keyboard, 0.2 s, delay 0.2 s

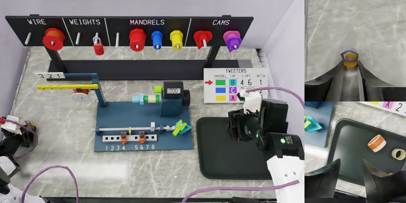R 304 760 297, -18 76 62, 96 -1 29, 47. L -462 916 352, 20 30 93, 98 4 -22, 27. Camera 951, 2 89 46, 100 -3 0

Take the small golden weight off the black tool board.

R> x1 L> r1 x27
